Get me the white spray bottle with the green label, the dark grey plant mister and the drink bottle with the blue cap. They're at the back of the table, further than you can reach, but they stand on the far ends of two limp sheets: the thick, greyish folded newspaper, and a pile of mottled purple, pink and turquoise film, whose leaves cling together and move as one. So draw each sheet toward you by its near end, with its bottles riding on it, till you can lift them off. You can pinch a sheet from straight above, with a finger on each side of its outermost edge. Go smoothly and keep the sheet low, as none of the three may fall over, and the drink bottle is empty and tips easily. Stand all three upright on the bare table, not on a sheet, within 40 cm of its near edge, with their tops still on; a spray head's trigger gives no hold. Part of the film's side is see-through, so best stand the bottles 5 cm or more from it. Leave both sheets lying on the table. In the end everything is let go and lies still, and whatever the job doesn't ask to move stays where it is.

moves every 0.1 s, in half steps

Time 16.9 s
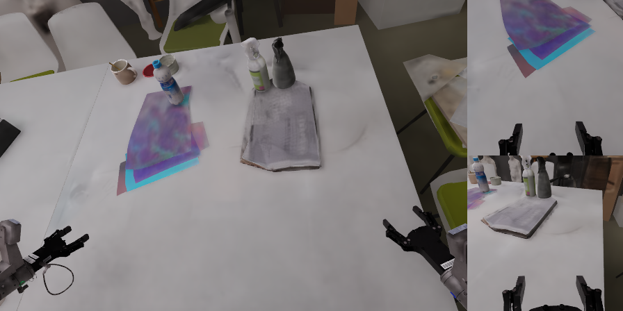C556 R557684308466528590594503535070e531663184 L339684311534557575592496462071e359667195

R496502504498498498482 L502502502500502502482
R491502507498496496482 L506502506498502502482
R475506520495490488489 L517508519493508508489e460478497
R460512531489486479500 L526512530491512513500e442470504
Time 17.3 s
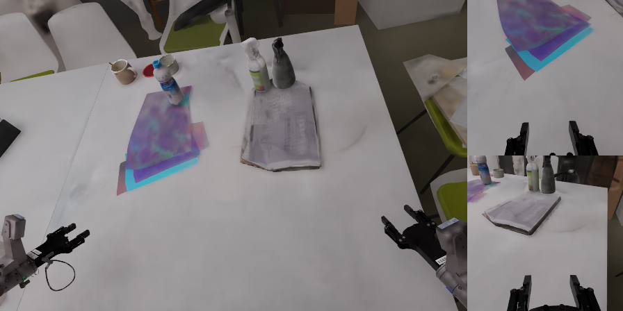C556 R554686310464534587592499539053e534663185 L341684314534560573591498459054e355665196

R447512540488482475500 L536522535487518517500
R443512544488480475500 L543524541487520517500
R441512544488478475500 L543518547489520519500
R441512544488478473500 L543518547489520519500e438464554
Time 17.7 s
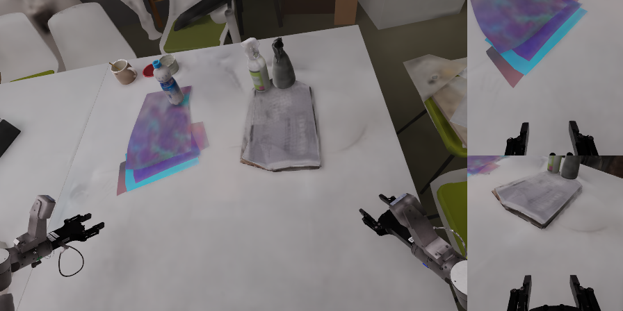C556 R545689317460547579586488550053e540661190 L348688321534570563586505449053e345661202

R443512546488478473500 L543518547487520519500e438460562
R443512546488478473500 L541522543485520521500
R443510546488478471500 L541518547487520521500
R441510546486478473500 L541516549489520519500
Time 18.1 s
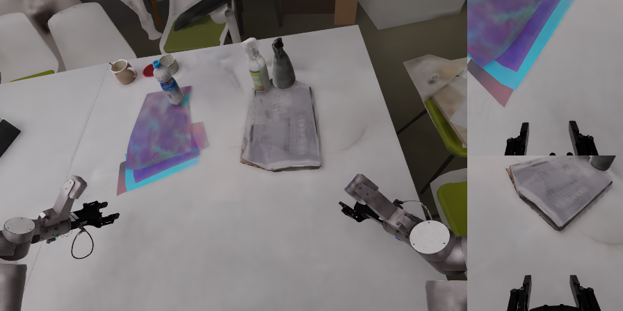C556 R534693326461563567574478564053e550658201 L356693330531580551577511437053e335654216

R443510546488478473500 L541516549489520519500
R445510546488478473500 L541516547487520519500
R445510546488478473500 L541516549489520519500e492464592
R447508548488478471500 L539514551489518519500e502464592
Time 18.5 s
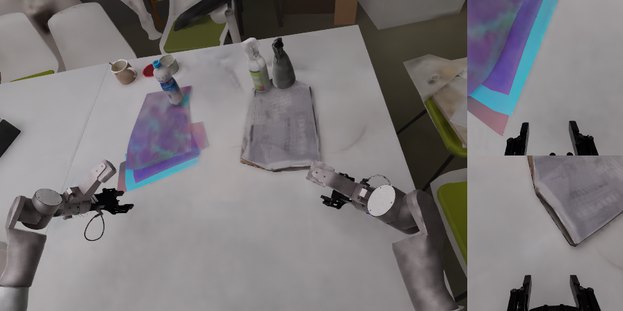C556 R521697335466578552556472578053e555654221 L366697341525589538564514424053e333648236

R447508548488480473500 L537516549487518521500
R444506550488480473500 L543514549489520519500
R442508552488478473500 L547514549489520519500
R440506552490478475500 L545514549489518519500e538462593
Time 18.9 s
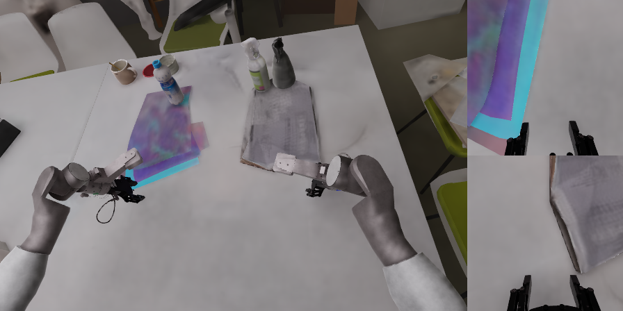C556 R512700342475588540539471587053e553652240 L372701349517595528552515416053e338644252

R442506552490480475500e469462606 L545514551489520519500e544454591
R442508550488480473500e463452606 L534514553489520521500
R470500532493488481500 L524506532493510512500
R470498530495490486500 L524504526493508510500
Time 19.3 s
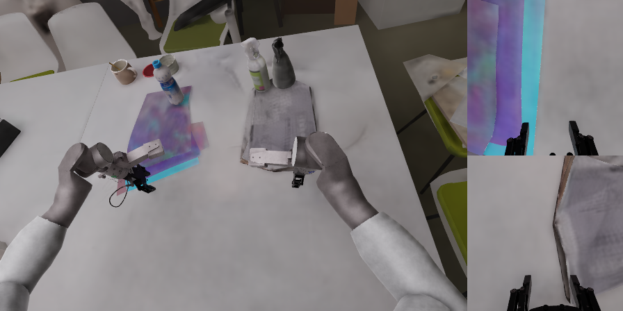C556 R501703351486594530523473594053e546644259 L380704358508598518540514409053e348636268

R472508528491488483500 L520510527491512511500e543464551
R460506529493486485500e462462562 L532510530493514512500e547460551
R479500519497494492500e485462539 L507502521497506510500
R491498515497496490500 L509502515498504506500
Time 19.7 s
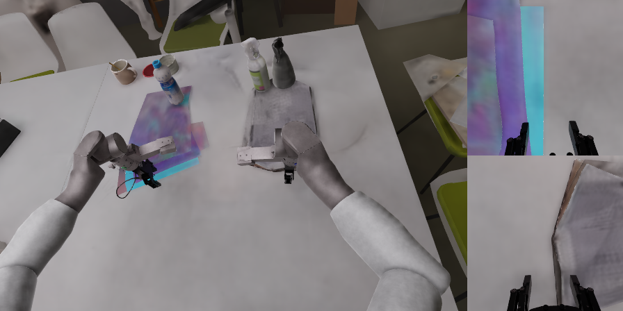C556 R496704355492596525514476596053e540640267 L384706362503599514533512406053e355632276

R489502517497494490500 L509504515496504506500
R481502515497492492500 L515506513496506506500
R485502511496494494500e482472527 L511504511498504506500e521474519
R489502511496496494500e486468525 L507502509498504504500e515474517
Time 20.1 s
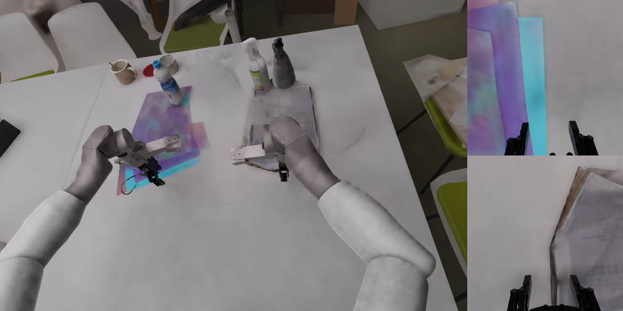C556 R493705357496598522509479597053e535636273 L387707364501599511530510405053e360629280

R497500512499496492500 L497498510500504506500
R493500510500496494500 L503502508500502504500
R494500504 L506502504
R494500504e495478512 L506500504498502502500
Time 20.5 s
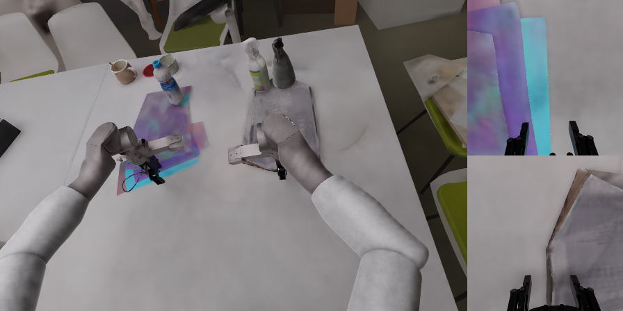C556 R492705359499598521506479598053e533633275 L387707365498599511528511405053e363627281

R494502506498498498500e491474515 L504500504e513480511
R503500508498498494500 L504502504500502502500e509478511
R498498506 L494498506
hold
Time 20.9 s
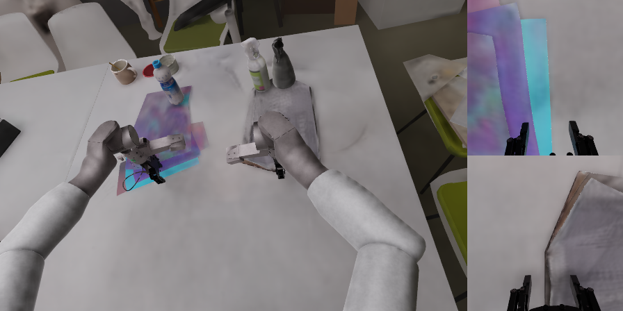C556 R491705360501598520505480598053e532630277 L387707366497599510527510404053e364624283

hold
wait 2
R500504500 L502504502
R502508502 L502508502
R502512502 L502512502
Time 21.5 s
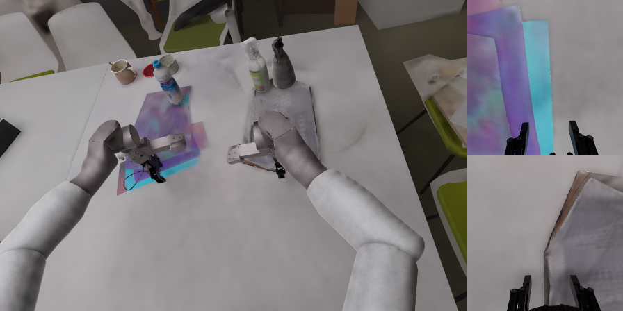C556 R491706360501598520505480598053e531630278 L387708367497599510527511404053e365624283

R500510500 L500510500
R498510500e498486506 L500510498
R500510500e497482508 L500512500e508492505
R508508503 L502514500e510492507
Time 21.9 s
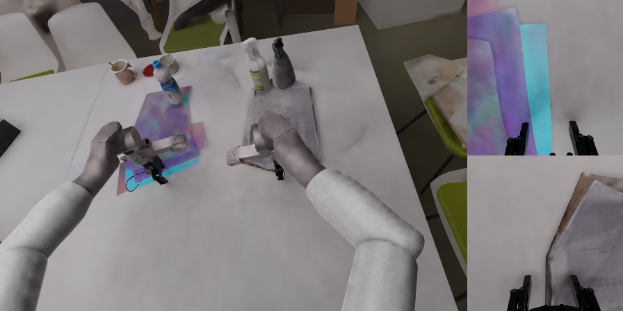C556 R491708360500598520504480598053e531629278 L388710367498600510527510404053e366624284

R506508502 L494510504
R502510502 L498508502498502500500
R498512500 L500510498
R500512498 L500512498
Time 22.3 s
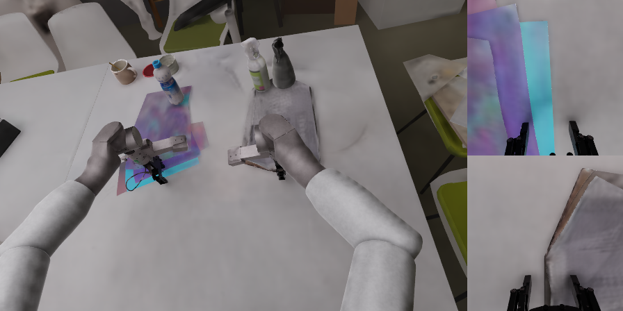C556 R491709361501598520505480598053e530629278 L387711367498600509526510404053e368624284

R500510498e498490506 L500512498
R500510498e496488506 L500512498
R504508500 L500512498
R500500500 L500500500
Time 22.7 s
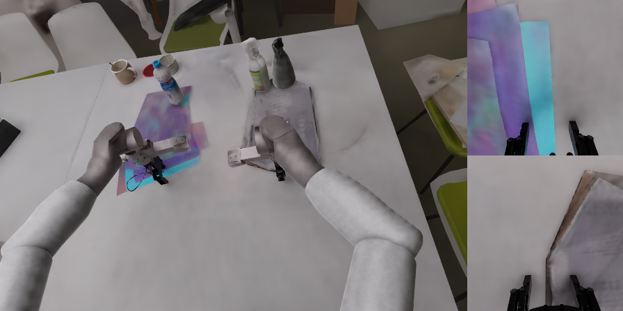C556 R491711360500598520505480598053e530627279 L387712368498600509526510404053e369624284

R500500500 L500500500
hold
hold
hold
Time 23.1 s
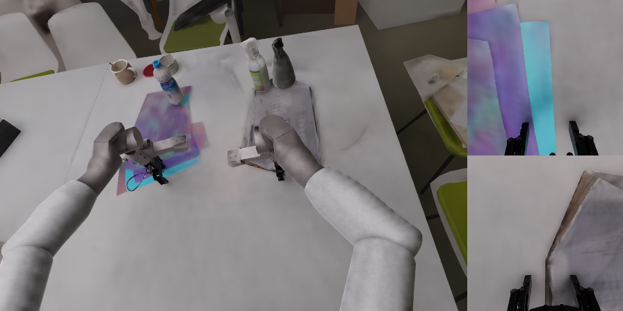C556 R491711360501598520505480598053e530627279 L387712368498600509526509404053e369624285

R500504500 L500502500
R500504500500500500460 L500502500500500500460
R500502498500500500460 L500502498500500500460
R500504494498500500460 L500502498500500500460
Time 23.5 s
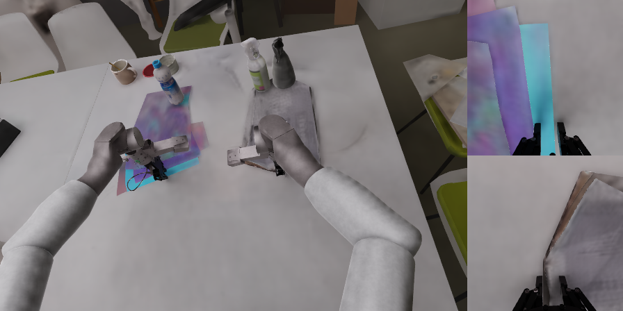C556 R491710361501598521505479598016e530627279 L388712368498600509525509404015e369624285

R500506494498500500479 L496502500500500500479
R502504496498500500492 L496502500500500500491
R502504496498500500492 L498502500500500500491
R500504496500500500492 L500500500500500500491
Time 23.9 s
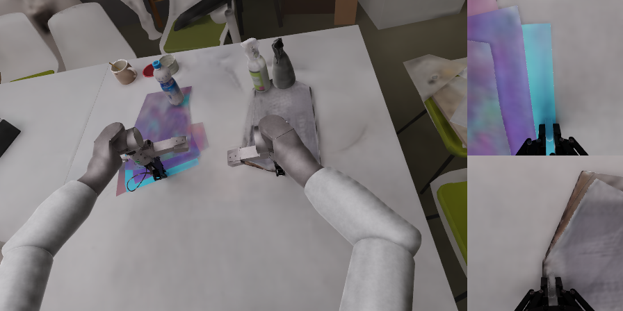C556 R491711361501598521504479598009e530627279 L387713367498600509526509404009e369624284

R500502496
R500502496
R500502496
R500504496
R500504496
R500502496
R500502496
R500502498
R500502496
R500500496 L500498500
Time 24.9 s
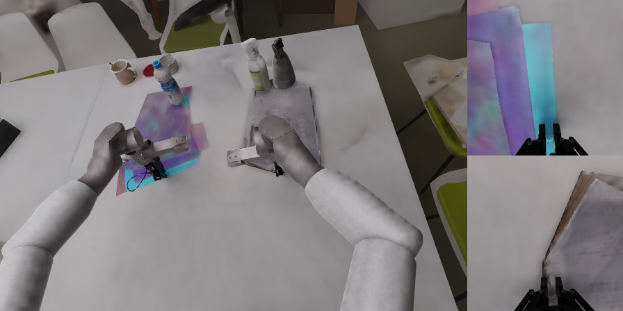C556 R491711361501598521504479598009e530627279 L387713367498600509526509404009e369624284

R500494496 L500492498
R500490494 L500488498
R500490494 L500490496
R500494494 L500494494
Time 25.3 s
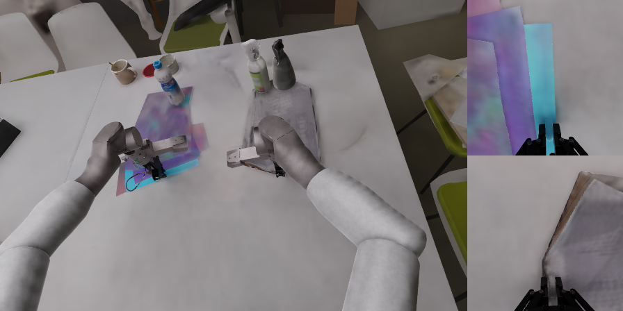C556 R491710360501598521504479598009e532627278 L388711367498600509526509404009e367624284

R501496486 L503498490502500500491
R502498478502500500492e527488492 L503498486504500500491
R502500466504500500492e537490485 L506500474506500502491e457488487
R505496460 L508502466506500502491e453488483
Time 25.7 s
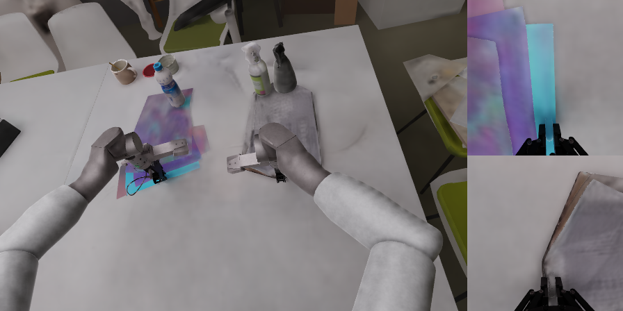C556 R491709355501597522505477597009e536626277 L389711364498599512527512404009e362623282

R501498450506500500492 L505500458508502505491
R500500442508500501492 L509500453510500503492
R501500434506498500492 L516502443508500501492
R501498434506498500492 L518500439510502501492
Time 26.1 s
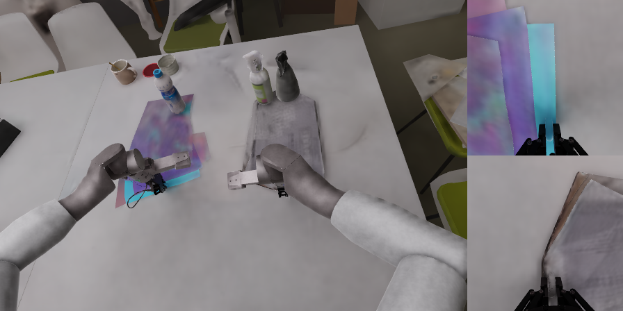C556 R492709343501596528505472596009e547627270 L390710354494598520526521406009e350624276

R499498432506498500492 L518500437512502501492
R499500430506498500492 L519502435510500503492
R499500430508500501492 L519502435510500503492
R499500430506500500492 L518500437512502503492
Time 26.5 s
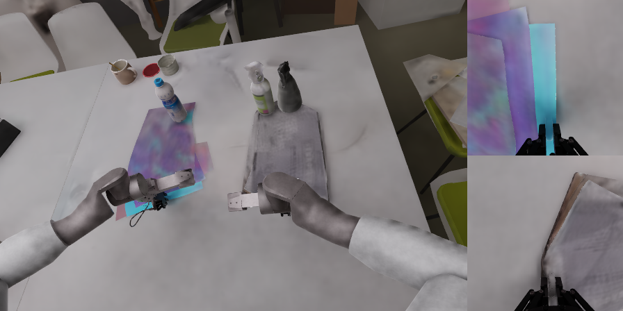C556 R492709330502594534505466594009e554629262 L393710342491595529526531408009e343627269

R499500430506498500492 L516502439510502501492
R498500438e525518460 L516502443508500501492
R497502458502500502492e514516471 L511502463
R495504462502500502492 L504502470504500504492
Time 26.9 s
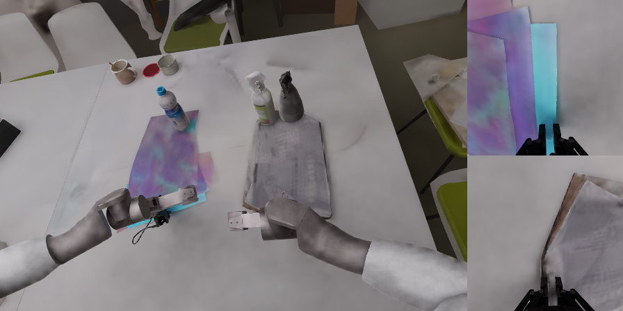C556 R492708320501593537505463593009e558631255 L396711333492594534526534410009e339626266

R498500464 L499494480508500507492
R498502464502500500492 L499494480508502507492
R498502476 L501498486
R497502480 L503500486
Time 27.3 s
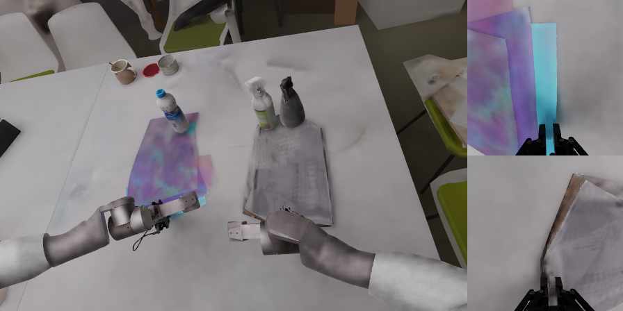C556 R492708315502592539505461592009e560632252 L396710329490592537525539411009e339619268

R499500482 L503500486
R499500482 L503500488502500500492
R499502484502498500492 L503500490
R499502488e503510486 L501502490
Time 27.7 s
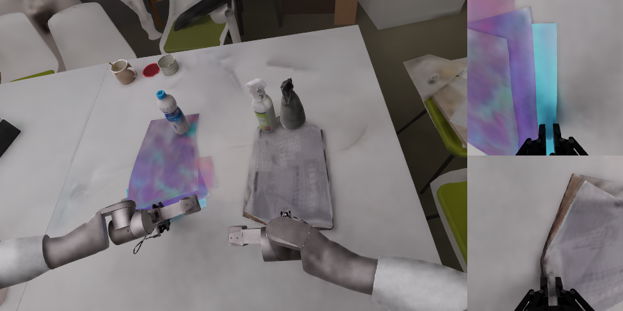C556 R492708313502591540504460591009e561632251 L397710328490592539525540412009e339618269

R499502486 L499502488502500502492
R497502484 L499500490e502484506
R497502486 L501502490
R499500492
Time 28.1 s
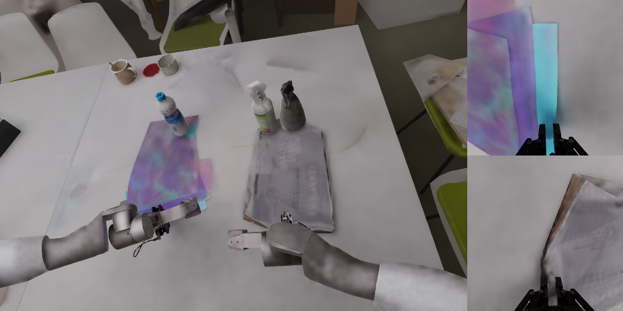C556 R492708311501592540504460591009e561633249 L397710326489591539525541412009e339616269

R498500496 L502500498
R498500496 Le505482508
Le505482508
hold
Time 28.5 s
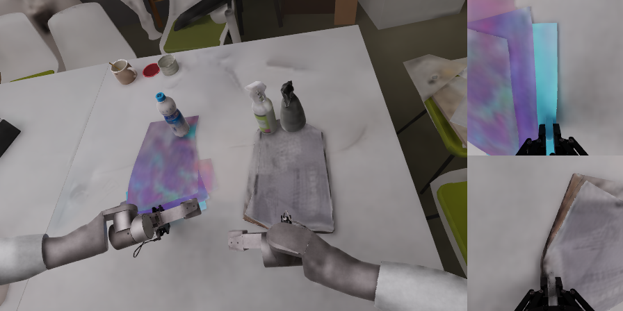C556 R492708310501592540504460591009e562633249 L397710326489591539525541412009e339614270

hold
hold
hold
hold
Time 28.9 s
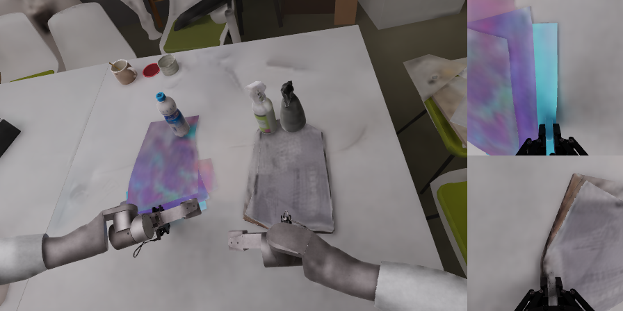C556 R492708310501592540504460591009e562633249 L397710326489591539525541412009e339614270

hold
hold
hold
R498500498500500500514 L500500498500500500514
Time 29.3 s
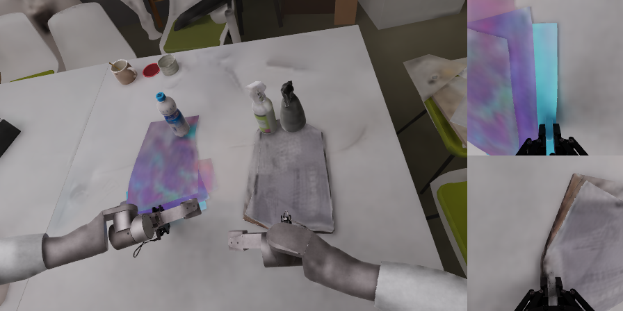C556 R492709310501592540504460592010e562633249 L397710326489591539525541412010e339614270

R498500498500500500511 L500500498500500500511
R498498500500500500508 L500500500500500500508
R500494506
R500496506
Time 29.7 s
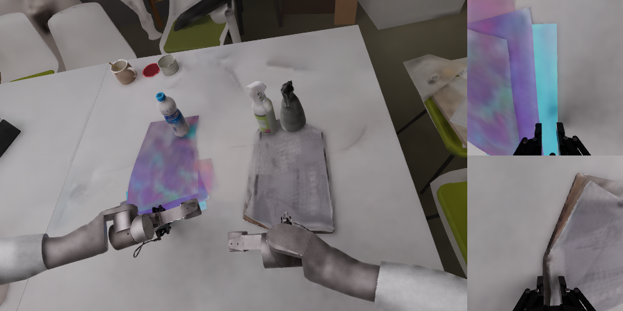C556 R492709309502592539504461592019e562633249 L397710326489591540525541412019e339614270

R500498504
R499490508502500500516 L498494504500500500516
R499484514502500500516 L497488508500500500516
R500464528502500500540 L494470524502500500521
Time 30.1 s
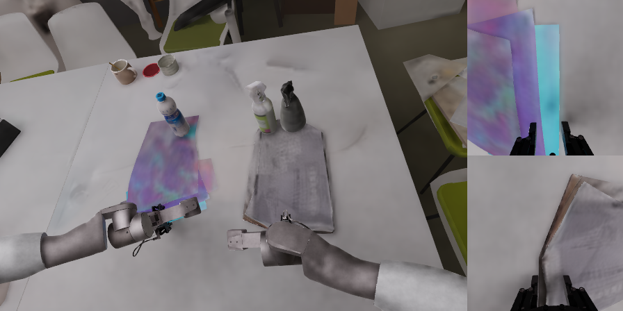C556 R492707311501592540504460592039e562632250 L397708326489591539525540412036e339612270

R501450540500500500537 L490456533502500500513e507440513
R503450548504504506524 L489450543504498498508e505436510
R505458548507506511507 L489448547506496496500
R511474549513514517500 L495456546509488489500
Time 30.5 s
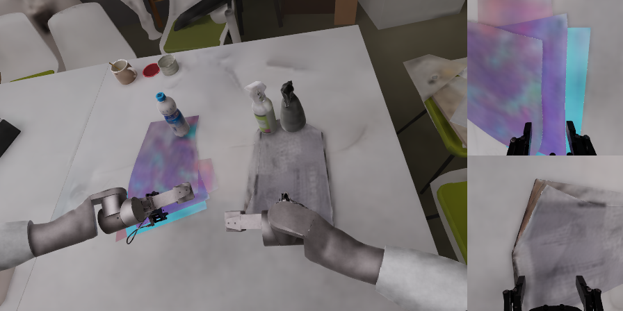C556 R492698318498591541508459591069e562629252 L396701333491591540526541413046e340603272

R512484553516518525500e509536457 L497460548513484481500
R515490549514520529500 L500460552516480477500e483494483
R519492549512522529500 L500460552516478475500e487494487
R517492551514522529500 L500454558518480475500
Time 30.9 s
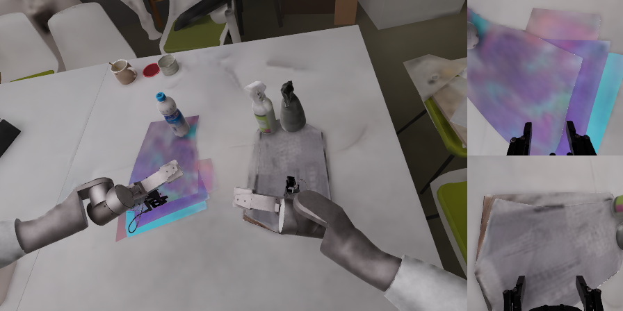C556 R493694332486583555531451582070e563636243 L397692344500587550547544423046e337603269

R517490551516522529500 L498456558518478475500
R515492549514520529500 L498458556518478475500
R513492551514520531500 L500460554516478473500
R514490553514520531500 L500460554516478473500
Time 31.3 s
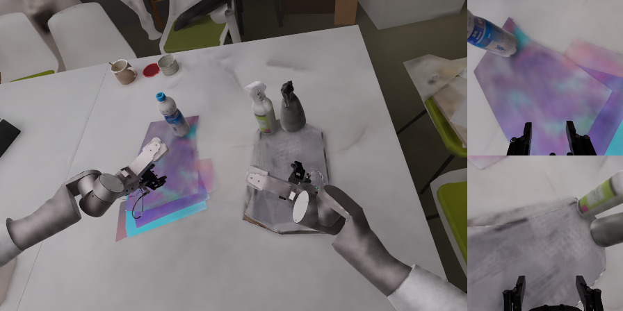C556 R495690343477571567553452570070e562643237 L397683356507579561566542438046e335605266

R515490551514520529500 L500458554518478475500
R514490553516520529500 L498460552516478475500
R512490553516520531500e467548484 L498460552516480475500
R514490553514522531500e461550487 L498458554516478475500
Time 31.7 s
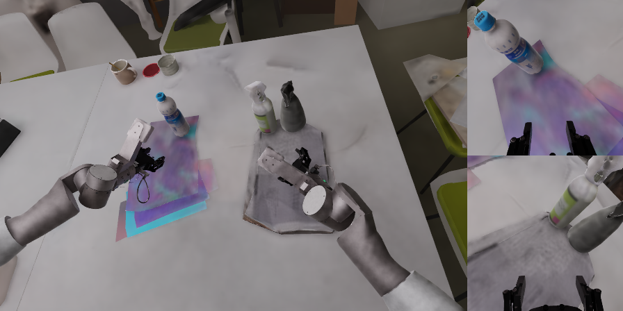C556 R498686355473557578572458555070e557650234 L397674367511569571582535454046e335608266

R512490553514522531500 L500460554516478475500
R510490553516520531500 L504460554518480475500e510530507
R512490553516520529500 L504462552516480475500e512532507
R514490553514520529500 L505462550516480473500
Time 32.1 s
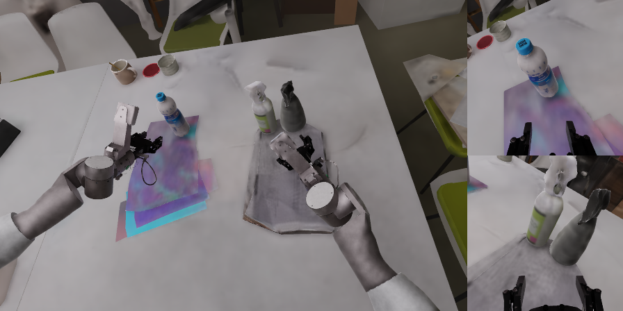C556 R500683366475541588587470539070e549658234 L398665378511558581593523471046e337612268

R512488555514520531500 L504460552516480473500
R508494533509512519500 L502478530509488485500
R506494528507510515500 L502482526507490488500
R510488535511512519500 L502478532509486485500
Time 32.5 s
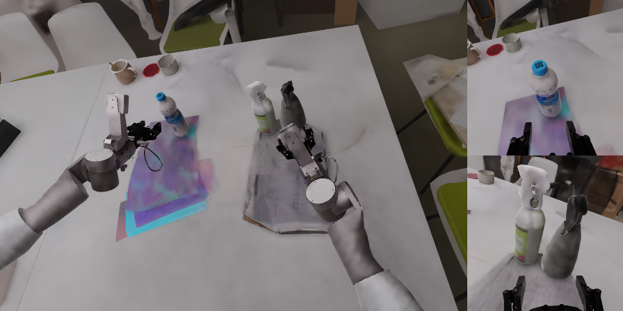C556 R501681374478530593594481529070e542662236 L398660386509550586598513482046e339615270

R508490533511512519500 L502474532509488485500
R507496521505508510500 L503486518505494490500
R505496518503506508500 L501488516505494492500
R507492521505508510500 L501488516507492492500
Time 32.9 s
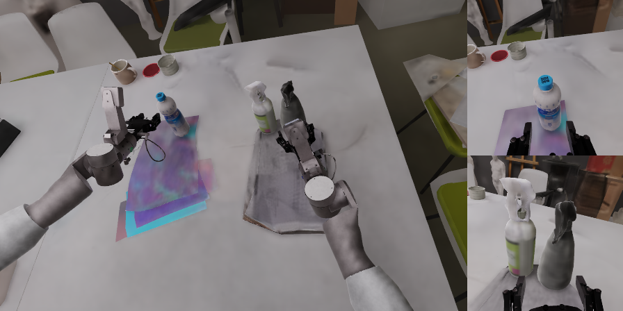C556 R503680379481524595597489522070e537664237 L398656390507545589599506488046e342616272

R505492518505508510500e474510506 L501490514505494492500
R503494514505506508500 L501492512502496494500
R503496510504504506500 L501492510502496494500
R505498510502504504500 L501492508502496494500e506514502
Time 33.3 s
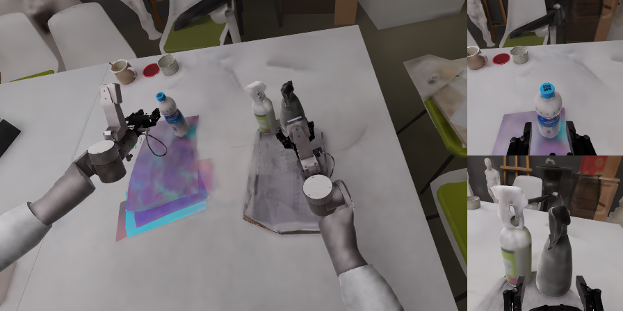C556 R503679381483521596598493518070e533666239 L399654393506543590600502492046e343617273

R505496510504504504500 L501494508502496496500e506514500
R503496510504504506500 L501496508502496496500
R503498510504504506500 L501496508502498496500
R503496508 L500496506
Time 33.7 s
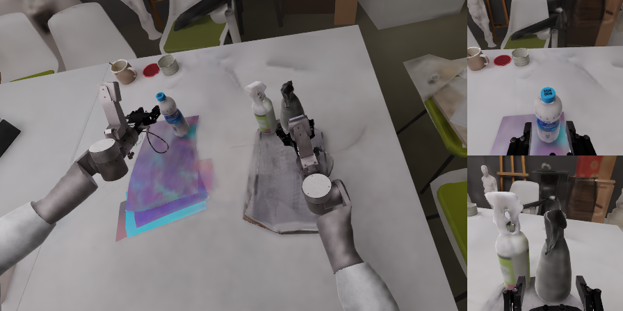C556 R503678383485518597599496516070e532666240 L399654394505541591600500494046e344619273

R504498504
R504498502
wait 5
R502502506 L499504508
R501504514502500500500 L501508516
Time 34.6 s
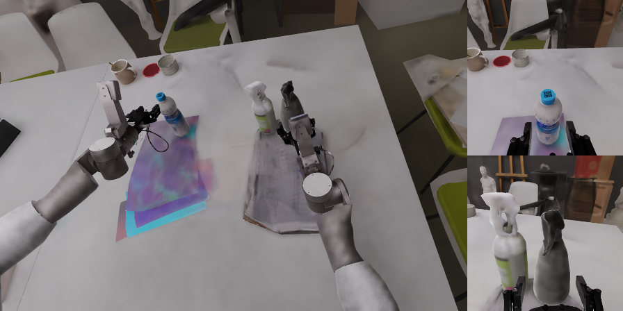C556 R504678384485517597599497515070e531666241 L399654395506541591600500494046e345619274

R504510536508498501500 L502516536
R504516554512498501500 L504526552
R504518564508500501500 L504532558500498500500
R495514566 L502530558
